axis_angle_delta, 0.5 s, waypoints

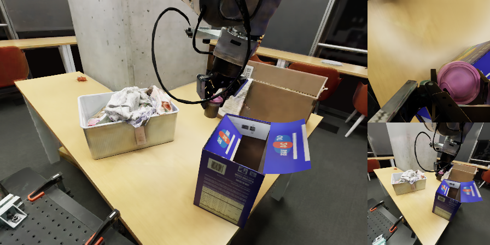R 646 -241 313, 15 27 -95, 83 -56 -3, 51. Camera 170 -432 549, 74 44 -52, 54 -84 6

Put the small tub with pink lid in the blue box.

position: 3.7 -5.1 -0.8; rotation: 0.87 -0.15 0.48 1.9; gripper: 1.0
